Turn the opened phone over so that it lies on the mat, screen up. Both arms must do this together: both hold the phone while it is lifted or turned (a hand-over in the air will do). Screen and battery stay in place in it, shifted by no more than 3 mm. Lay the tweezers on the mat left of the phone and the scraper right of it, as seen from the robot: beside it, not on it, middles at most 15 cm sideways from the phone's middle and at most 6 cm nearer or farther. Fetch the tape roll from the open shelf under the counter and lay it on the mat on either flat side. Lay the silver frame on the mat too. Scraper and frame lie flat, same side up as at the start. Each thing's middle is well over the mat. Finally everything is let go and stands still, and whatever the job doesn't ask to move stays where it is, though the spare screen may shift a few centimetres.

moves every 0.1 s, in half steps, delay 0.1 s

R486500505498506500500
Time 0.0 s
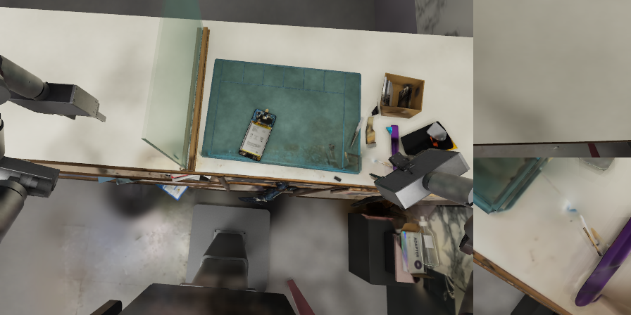C579 R599663278503594533581478555080e642651231 L391662310505600501600495492080e354642268

R469502510496510502500
R431500526494518506500
R404502534491528509500e419486587
R374500544489534509500e394480599
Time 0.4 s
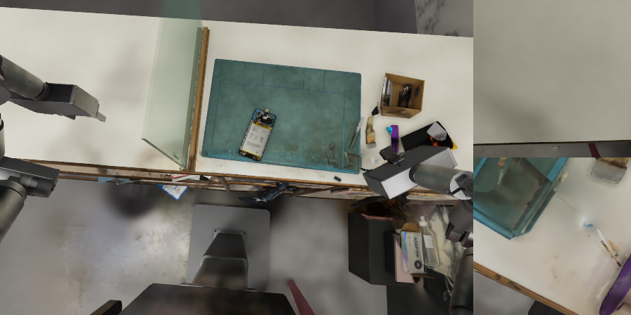C579 R590663282505596529588482543080e632651240 L391662310505600501600496492080e354642268

R365498552486540507500
R353498551485540509500
R351500549485540511500
R355500547487542511500
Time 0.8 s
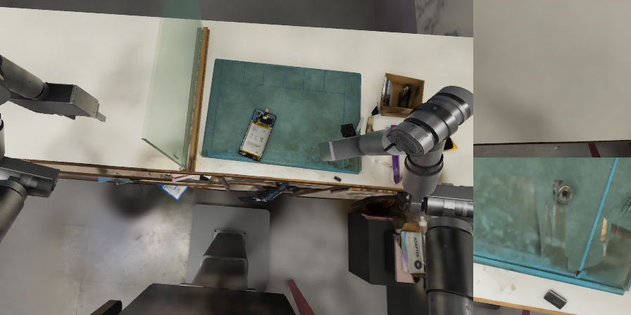C579 R561663294507599515599492509080e603646259 L391662310505600501600496492080e354642268

R355500547485542511500
R357500547485540509500
R361500547485542509500
R370512540489532509500
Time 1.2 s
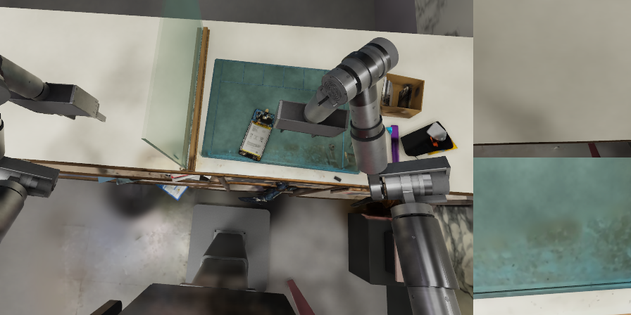C579 R536664304504600505598497479080e580641265 L391662310505600501600496492080e354642268

R382524535490522507500
R419530521494512502500
R450526509
R476516501
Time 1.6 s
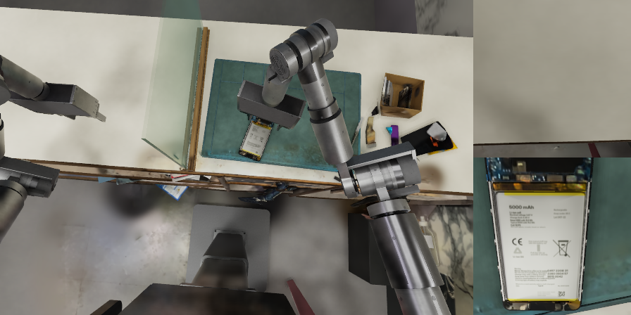C579 R515668311501600500594499465080e563635266 L391662310505600501600496492080e354642268

R492506497
R496502498
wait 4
R502512500
R504524498
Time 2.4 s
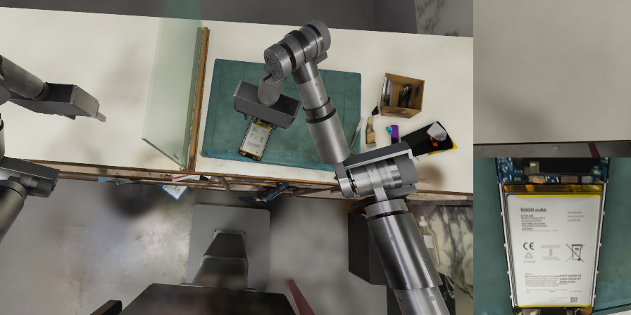C579 R514670311501600499594499465080e562636265 L391662310505600501600496492080e354642268

R504546498
R504560498500498500500
R504548496
R502534496e493524482
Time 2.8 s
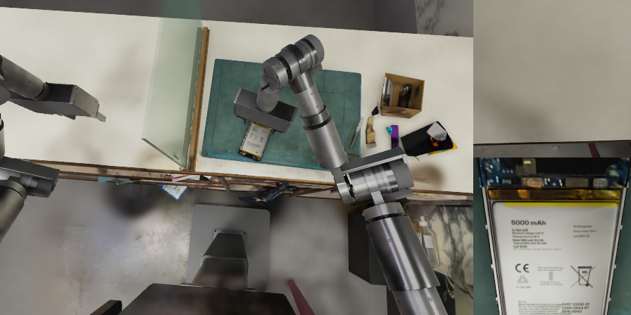C579 R514679311501600499594499466080e563641263 L391662310505600501600496492080e354642268

R500516498e489514489
R498506496
hold
hold
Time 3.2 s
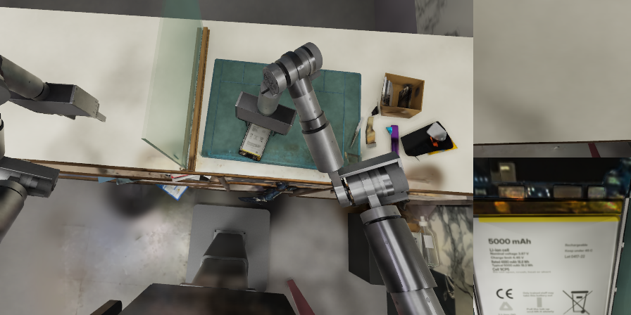C579 R515682311502600499594498465080e562643261 L391662310505600501600496492080e354642268

R498504502
R496508502498498500500
R496506500
R498506500
R500504500500500500460
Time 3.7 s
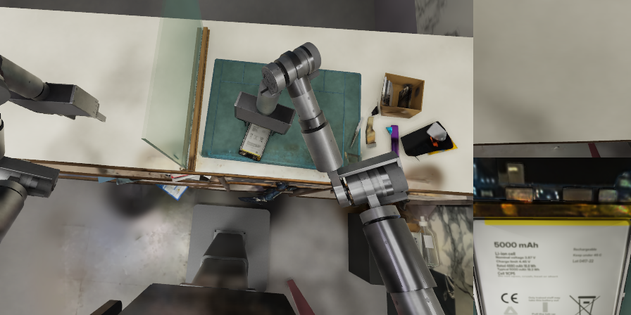C579 R514683311501600499594499466080e562643261 L391662310505600501600496492080e354642268

R500502500500500500460
R500500500500500500460e492506493
R500500500500500500460e492506493
R496500496500500502460
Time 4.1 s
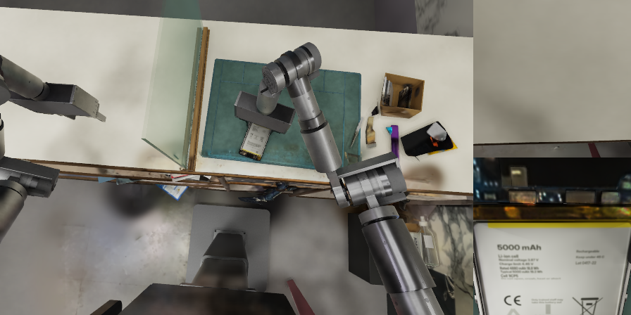C579 R514683312501600499594499466068e561644261 L391662310505600501600496492080e354642268

R500500498
hold
hold
hold
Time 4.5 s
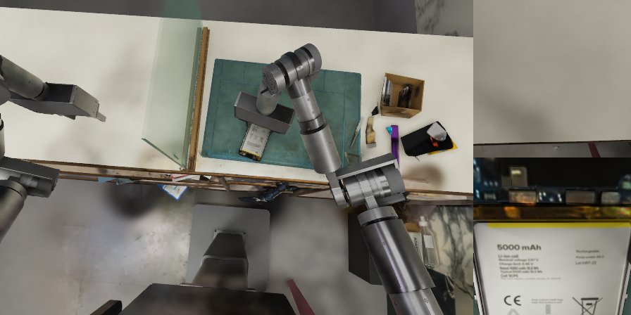C579 R514683311501600500594499466068e561644260 L391662310505600501600496492080e354642268

R500502500498500500514
R502502500498500500514
R504500500500500500509
hold
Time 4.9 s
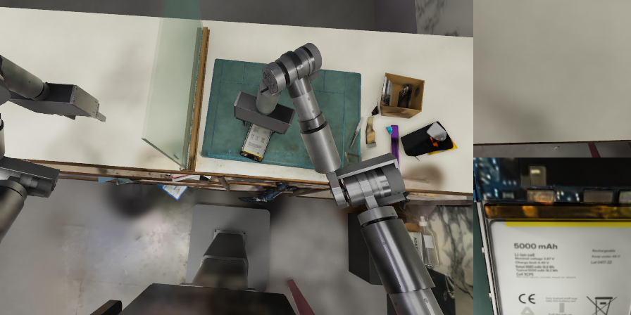C579 R514683311500600499594500467082e561644260 L391662310505600501600496492080e354642268

R500502498
R502504498
R502504500
hold
